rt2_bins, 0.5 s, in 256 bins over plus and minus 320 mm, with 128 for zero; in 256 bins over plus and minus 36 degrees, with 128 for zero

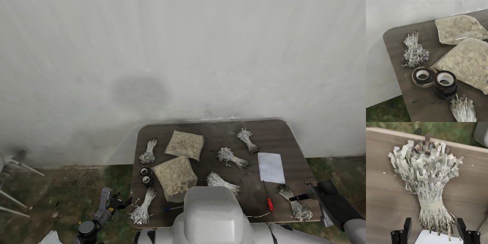R 229 -533 82, 20 2 -98, -17 99 -1, 67. L 263 420 125, 75 -31 -58, -38 -92 0, 70. Camera -91 80 1185, 63 0 -78, -3 -100 -3

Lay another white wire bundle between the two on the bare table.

0 126 126 118 128 131 159 9 128 128 128 128 128 128 0
